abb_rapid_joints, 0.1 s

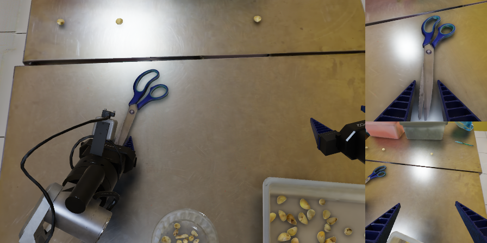R joints -17 -46 -27 -131 -60 92 -81, 432 -312 231, 75 23 -61, 26 -96 -4, 103. L joints -12 19 -20 -112 2 57 70, 476 119 11, 78 -20 -59, -25 -97 0, 41. Camera 145 -7 864, 40 -2 -92, -1 -100 2
T_ROB_R: MoveAbsJ [-17.2,-45.7,-27.1,-131.4,-60.1,91.8,-80.8], vmax, fine, tool0;
T_ROB_R: g_MoveTo 103.4;
T_ROB_L: MoveAbsJ [-12.1,19.0,-20.4,-112.2,2.3,57.4,70.3], vmax, fine, tool0;
T_ROB_L: g_MoveTo 41.3;

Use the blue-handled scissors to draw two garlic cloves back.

T_ROB_L: MoveAbsJ [-12.6,19.6,-21.3,-112.1,1.9,58.0,68.4], vmax, fine, tool0;
T_ROB_L: g_MoveTo 0.0;
